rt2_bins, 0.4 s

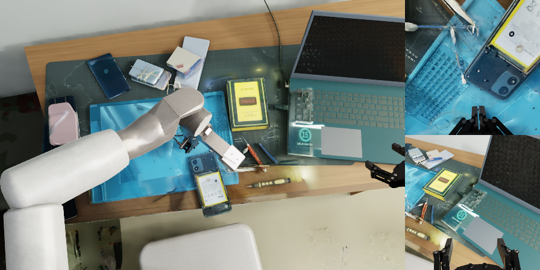R 255 -456 207, 76 28 -59, 33 -94 -1, 70. L 427 -57 19, 0 0 -100, -64 77 0, 2. Camera 153 -23 969, 30 -6 -95, -21 -98 0

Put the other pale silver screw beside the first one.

0 128 128 128 128 128 128 0 128 128 129 128 128 128 255
